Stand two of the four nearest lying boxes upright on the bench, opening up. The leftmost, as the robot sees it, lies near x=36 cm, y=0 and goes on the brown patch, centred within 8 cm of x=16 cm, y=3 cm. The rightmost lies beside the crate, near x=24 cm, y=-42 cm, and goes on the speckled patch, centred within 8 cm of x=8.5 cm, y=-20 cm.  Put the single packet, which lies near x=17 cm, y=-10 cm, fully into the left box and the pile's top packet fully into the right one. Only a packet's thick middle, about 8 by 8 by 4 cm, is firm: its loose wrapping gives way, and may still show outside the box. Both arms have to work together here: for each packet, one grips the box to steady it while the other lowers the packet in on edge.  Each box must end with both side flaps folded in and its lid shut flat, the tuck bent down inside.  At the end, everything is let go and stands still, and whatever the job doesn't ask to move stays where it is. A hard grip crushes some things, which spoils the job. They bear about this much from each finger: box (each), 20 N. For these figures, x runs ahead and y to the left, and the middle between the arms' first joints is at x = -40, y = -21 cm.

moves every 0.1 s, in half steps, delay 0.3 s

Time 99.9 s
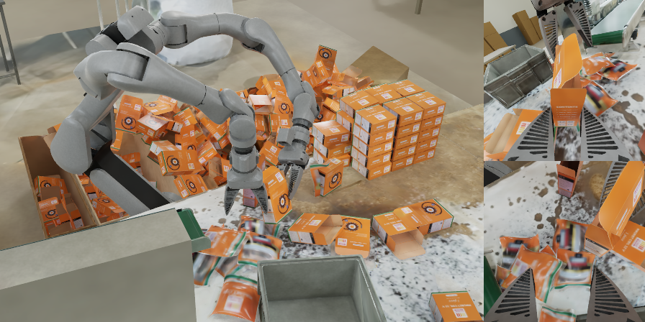C534 R503774594506600504600494497107e431650560 L532784623471553420418530549051e513683734

R472518510484516510500 L510510522520488531500
R472518510484516510500 L510512522520488531500
R474516510483516511500 L509512520521488529500e502508487
R474516510483518511500 L506514523521488529500
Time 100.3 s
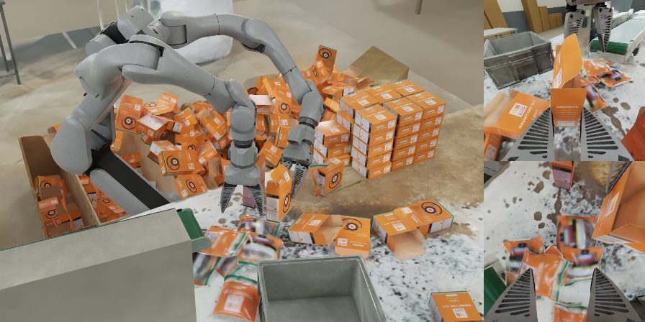C534 R500777596500600492599499485107e440648566 L534785628466555424410505544051e513683732

R474516510484516508500 L505520526522486530500
R475514507484514508500 L506520521520488527500
R481510505489510506500 L502514512512492517500
R484506504491506503500 L501514508510494511500
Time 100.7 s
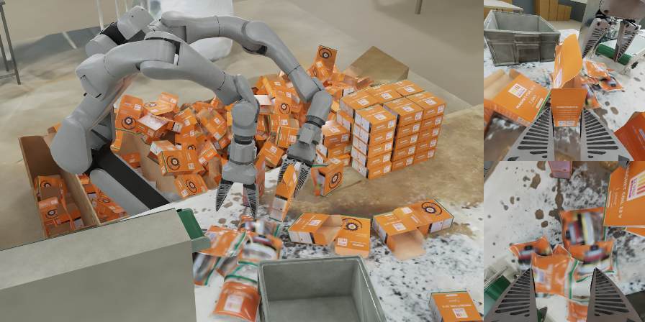C534 R496779597493598482597502474107e448649573 L536786631461558428408483536051e513684730

R485504505492506503500 L501516508509496512500
R485504505492506503500 L501518508509496512500
R487506505492506503500 L498520507508496510500
R487504505492506503500 L498516505508496510500
